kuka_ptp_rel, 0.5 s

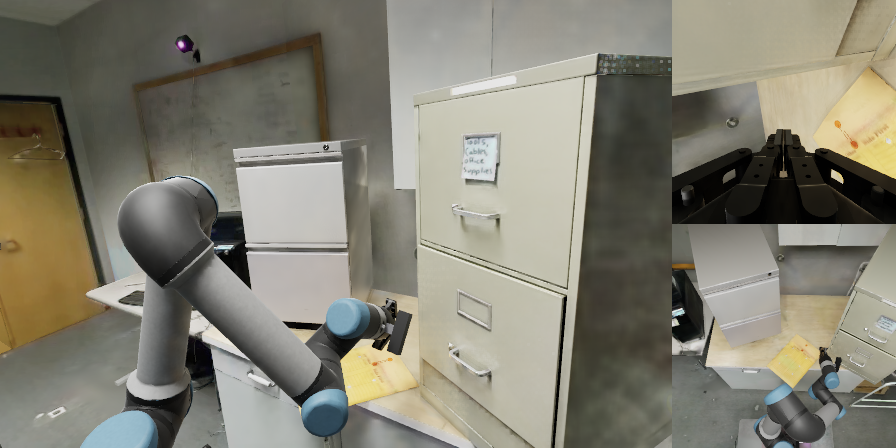R joints -232 -74 129 -187 -45 62, 575 -229 209, 86 7 -51, -52 12 -85, 1. Camera -190 -596 690, 80 55 -23, 55 -83 -8

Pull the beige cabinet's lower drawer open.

PTP_REL {A1 -16.66, A2 -8.12, A3 6.92, A4 4.35, A5 5.57, A6 -1.65}
GRIP(0.3)
